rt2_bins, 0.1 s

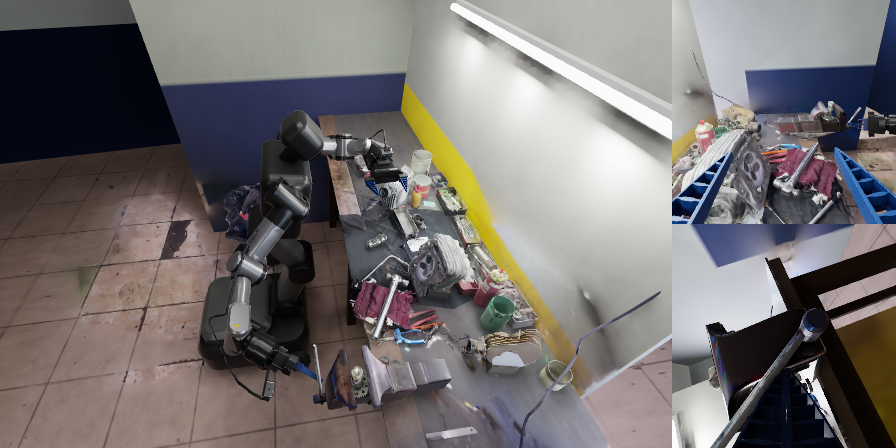R 41 -782 66, 83 -52 -21, -2 35 -94, 0. L 369 -260 312, 3 -100 0, -100 -3 -1, 100. Camera 36 -1163 1060, 10 71 -70, 99 -14 0

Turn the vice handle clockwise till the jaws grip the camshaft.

0 128 124 130 128 128 128 255 128 128 128 128 128 128 1
